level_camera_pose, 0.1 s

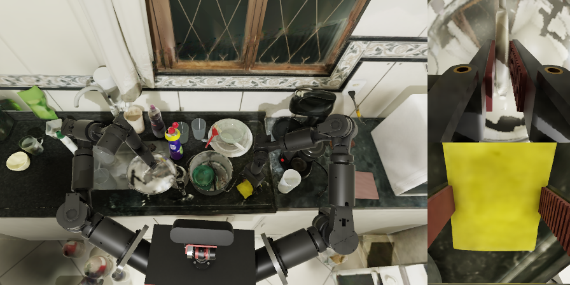R 211 1256 430, 1 100 0, 63 -1 -78, 69. L -246 1017 442, 6 100 6, 72 0 -70, 12. Camera 1432, 2 88 48, 100 -2 0
R553814357501600500563499422069 L439754361506600506572500430012

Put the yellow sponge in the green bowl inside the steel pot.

R552812357500600500563499423064 L439754361506600506572500430000
